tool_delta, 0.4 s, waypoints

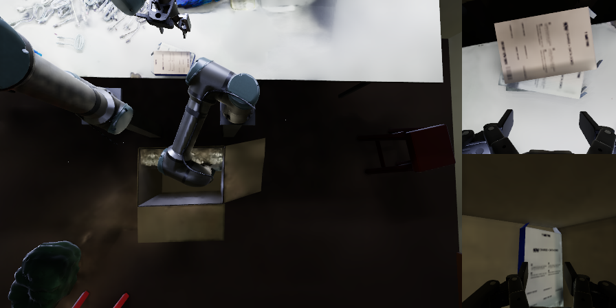R -52 1564 3, 63 70 33, 74 -67 -1, 52. L -178 788 520, -2 99 -10, -99 0 16, 88. Camera 1634, 7 100 4, 100 -7 0

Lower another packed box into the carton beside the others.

R501502495500500500501 L498499497500502502500
